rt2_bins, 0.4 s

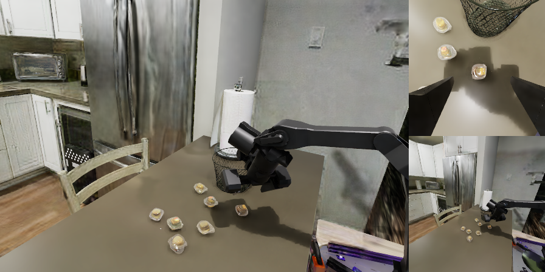R 413 -78 100, 32 -38 -87, -75 -67 1, 86. Camera 249 542 496, 43 -83 -35, -88 -48 6

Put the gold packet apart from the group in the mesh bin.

0 140 113 88 141 138 108 1
